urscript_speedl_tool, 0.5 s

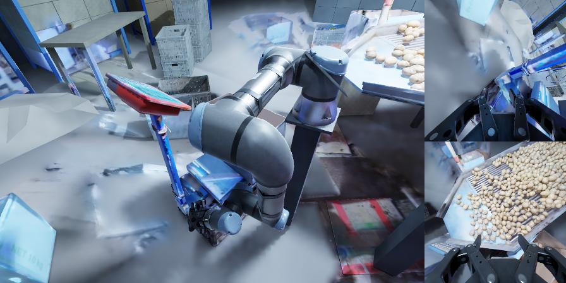R 1007 85 693, 25 88 40, 86 -1 -52, 88. L -156 907 524, -53 67 52, 5 -59 81, 53. Camera 503, -5 66 75, 100 8 0

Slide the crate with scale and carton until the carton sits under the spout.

speedl(in_tool([0.000, 0.000, 0.000, 0.00, 0.00, 0.00]), a=5) # right
rq_move(0) # right
speedl(in_tool([0.093, 0.077, -0.069, -0.33, 0.35, 1.12]), a=5) # left
rq_move(0) # left
